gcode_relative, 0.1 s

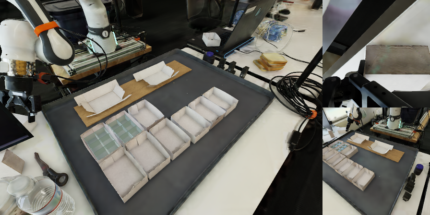R 295 -501 12, 34 -46 -82, 80 59 0, 84. Camera 919 -362 469, -52 47 -72, 66 75 1

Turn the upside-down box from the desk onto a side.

G91 G1 X0.0 Y-0.2 Z10.3 A0.0 B0.1 C-0.1 S44.2
